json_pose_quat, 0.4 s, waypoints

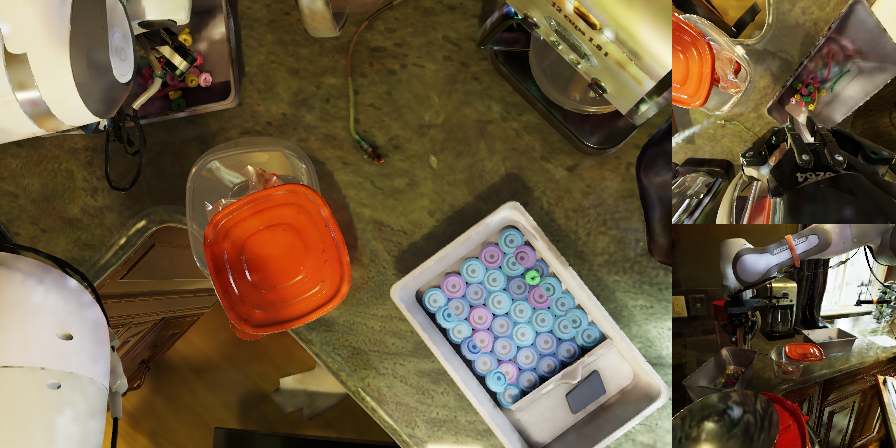R 694 118 140, 1 -3 -100, 64 77 -2, 30. Camera 468 -213 999, 5 16 -99, 6 -99 -16
{"arm": {"position": [0.694, 0.118, 0.140], "rotation": [0.008, 0.339, 0.941, -0.012], "gripper": 0.030}}

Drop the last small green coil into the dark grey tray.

{"arm": {"position": [0.596, -0.029, 0.141], "rotation": [-0.003, 0.360, 0.933, -0.001]}}
